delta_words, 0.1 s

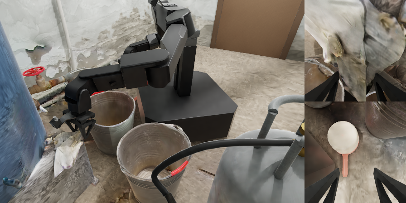R -228 686 1405, -25 87 -42, -86 0 50, 59. L -275 509 532, -10 98 -16, -85 0 52, 58. Base. Camera 956, 0 56 83, 100 0 0

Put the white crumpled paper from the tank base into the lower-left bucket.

R right 0 open 1 L right 2 up 2 away 1 tipaway 1 close 4 B500500500
